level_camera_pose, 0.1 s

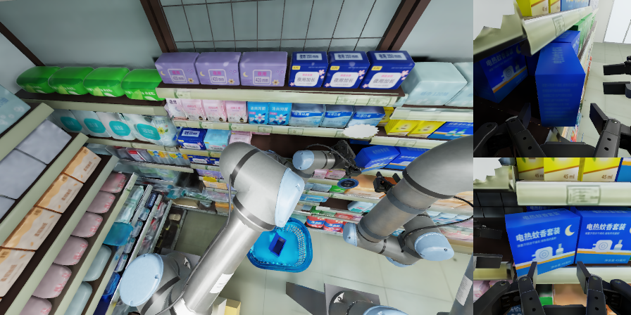R 558 707 339, 18 31 93, 98 -1 -19, 56. L 472 709 417, 91 37 17, 18 1 -98, 80. Camera 765, -8 83 55, 100 10 0
R639677335518531593598499481056 L618677354591537517518501402080

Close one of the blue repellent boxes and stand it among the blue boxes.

R639679336518529594598500481056 L617676354591537517518501402080
